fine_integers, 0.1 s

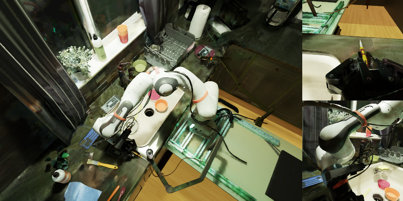R 482 -190 16, -12 84 -53, 99 14 0, 19. Camera 652 64 1182, -41 -32 -85, -62 79 0
48198,-19008,1554,-14721,-16977,-8174,1881

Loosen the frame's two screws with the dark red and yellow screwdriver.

47997,-19191,1722,-14697,-17033,-8122,12
